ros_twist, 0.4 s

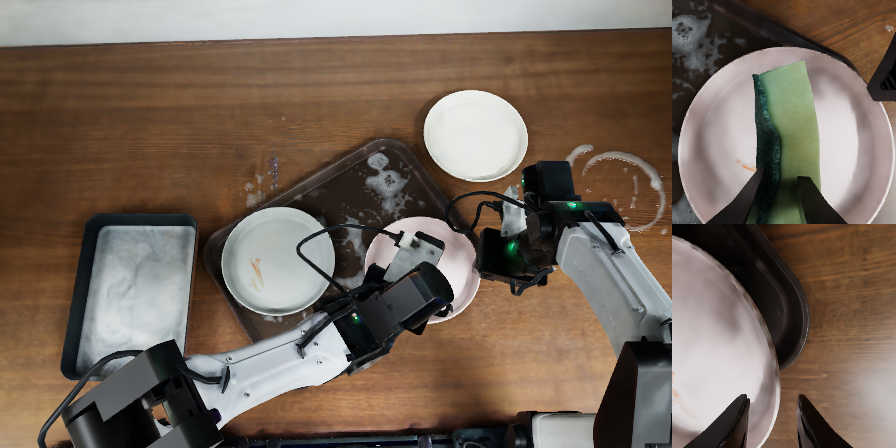R 265 -218 62, 7 24 -97, -17 -95 -25, 28. L 247 -99 89, 55 -38 -74, -49 -87 9, 17. Camera 32 21 894, 35 -1 -93, -3 -100 0

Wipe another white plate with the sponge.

right_twist: {linear: {x: 0.003, y: 0.006, z: -0.027}, angular: {x: 0.00, y: -0.02, z: 0.00}}
right_gripper: {position: 0.029}
left_twist: {linear: {x: 0.004, y: -0.001, z: -0.026}, angular: {x: -0.03, y: 0.00, z: -0.22}}
left_gripper: {position: 0.000}
